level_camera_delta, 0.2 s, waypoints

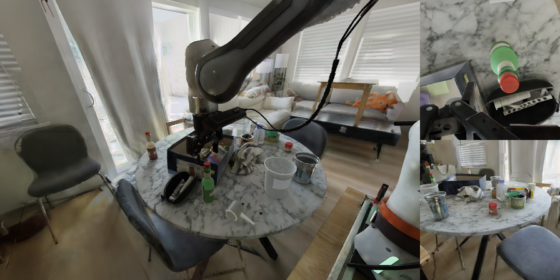R -21 297 457, 2 100 -1, -69 0 -73, 88. Camera 503, -2 44 90, 100 4 0

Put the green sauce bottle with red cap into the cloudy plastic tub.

R499528504501500501500
